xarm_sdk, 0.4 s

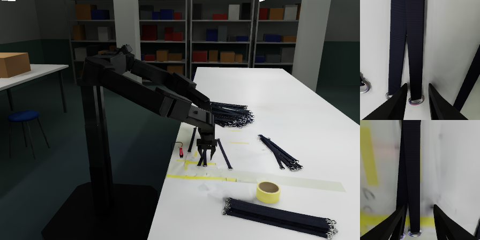R 533 -189 15, 1 0 -100, 100 2 1, 42. L 518 72 12, 1 1 -100, -100 -3 -1, 30. Camera 527 -1490 691, -9 93 -34, 100 10 0
right.set_servo_cartesian([533.3, -189.5, 15.0, 179.6, 0.1, 91.1])
right.set_gripper_position(358)
left.set_servo_cartesian([518.0, 71.7, 12.3, -179.4, 0.3, -88.5])
left.set_gripper_position(255)

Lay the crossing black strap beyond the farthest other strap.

right.set_servo_cartesian([534.1, -190.3, 11.9, 180.0, 0.1, 90.9])
right.set_gripper_position(324)
left.set_servo_cartesian([517.9, 70.8, 10.3, -179.9, 0.3, -88.2])
left.set_gripper_position(216)
